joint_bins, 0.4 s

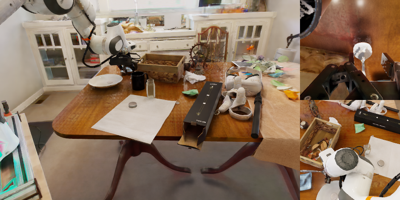R joints 24 58 4 -79 -4 160 -11, 730 364 55, 32 17 -93, -62 78 -7, 49. Camera 135 -682 470, 51 72 -46, 80 -60 -4

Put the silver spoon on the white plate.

128 127 128 127 128 128 129 142
